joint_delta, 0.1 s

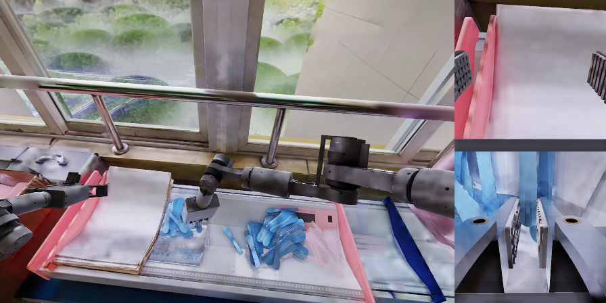R joints -27 112 29 -40 45 61 50, 447 113 7, 17 20 -96, 34 -93 -13, 11. L joints 90 87 -74 -122 8 73 -37, 480 440 160, 72 1 -69, 0 -100 -1, 81. Torso joints 144. Base. Camera 58 4 747, 72 1 -69, 4 -100 3

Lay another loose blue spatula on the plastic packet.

R501507505514500496494498
